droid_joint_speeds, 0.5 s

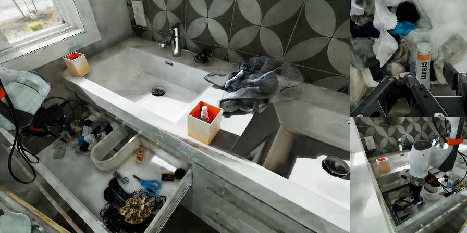R joints 1 20 20 -149 -90 170 37, 340 213 -137, 20 2 -98, -93 33 -18, 40. Camera 111 -489 444, 62 35 -71, 44 -89 -5

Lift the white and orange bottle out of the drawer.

[-0.03, 0.11, 0.02, 0.08, -0.51, 0.04, 0.45, 0.52]
